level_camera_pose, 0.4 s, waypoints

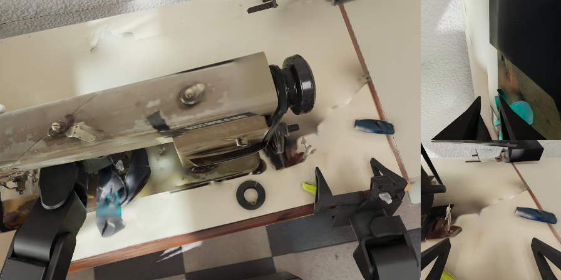R 244 638 113, -14 39 91, 99 -2 16, 99. L -262 650 191, -17 42 89, 5 91 -41, 22. Camera 677, 0 97 25, 100 0 0
R561659278486539591599498516099 L434663298483542589505591459022

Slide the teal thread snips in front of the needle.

L439665283487556582504583444024
